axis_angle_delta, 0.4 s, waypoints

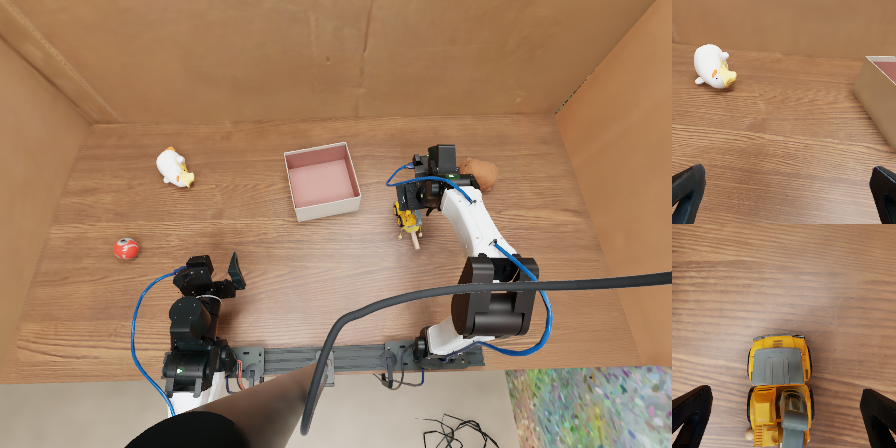R 397 -256 112, 39 5 -92, 14 -99 0, 84. L 227 255 150, 96 5 -29, 7 -100 6, 93. Camera 5 -16 893, 38 -3 -92, -4 -100 1

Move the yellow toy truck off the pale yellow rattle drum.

right position: 1.3 0.2 0.4; rotation: 0.44 -0.51 0.74 1.2; gripper: 8.4
